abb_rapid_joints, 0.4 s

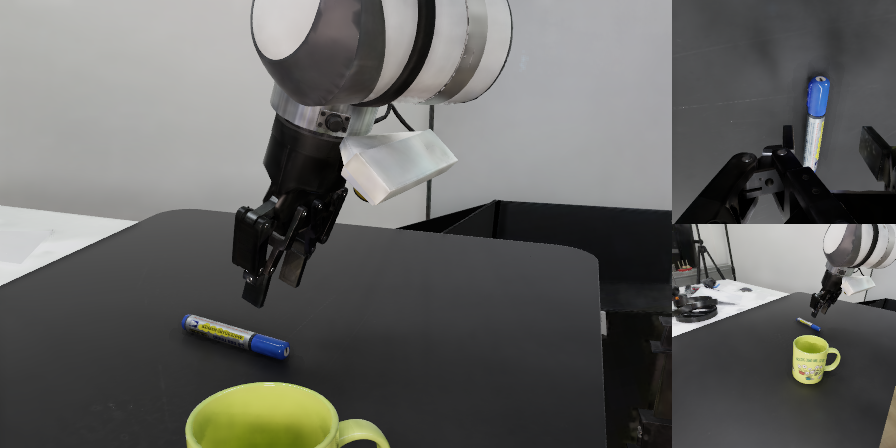R joints -33 28 10 -137 8 183 -21, 523 -219 75, 30 -6 -95, 19 98 0, 53. Camera 264 328 316, 32 -90 -29, -94 -34 0
MoveAbsJ [-33.2,28.2,10.4,-136.8,7.8,183.0,-21.3], vmax, fine, tool0;
g_MoveTo 53.3;

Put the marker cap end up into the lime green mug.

MoveAbsJ [-32.7,35.9,10.0,-133.5,7.5,187.3,-22.3], vmax, fine, tool0;
g_MoveTo 53.6;
